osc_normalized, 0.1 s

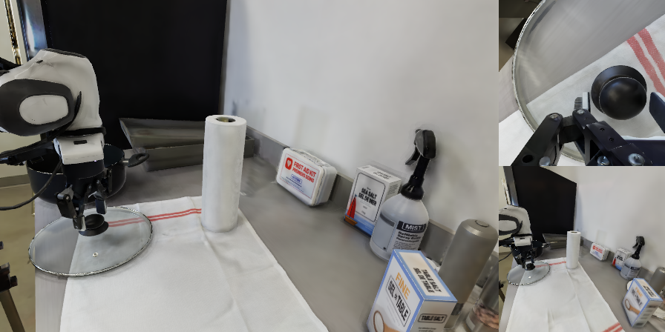R 378 97 60, 1 0 -100, 72 70 0, 61. Camera 337 -531 448, 54 75 -39, 83 -55 9

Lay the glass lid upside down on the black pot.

[0.000, 0.000, 0.000, 0.000, 0.000, 0.000, -0.42]
